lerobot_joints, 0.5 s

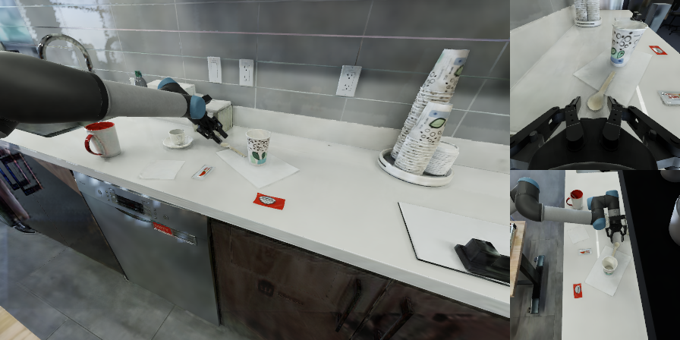R joints -178 -32 49 -112 -140 83, 849 -28 37, 8 -76 -64, -99 -11 0, 54. Camera 155 -443 385, 79 30 -53, 37 -93 3
{"j1.pos": -178.2, "j2.pos": -32.5, "j3.pos": 49.2, "j4.pos": -111.9, "j5.pos": -139.9, "j6.pos": 83.4, "grip.pos": 64}

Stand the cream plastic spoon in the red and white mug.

{"j1.pos": -178.5, "j2.pos": -31.9, "j3.pos": 50.2, "j4.pos": -113.7, "j5.pos": -139.7, "j6.pos": 82.9, "grip.pos": 63}
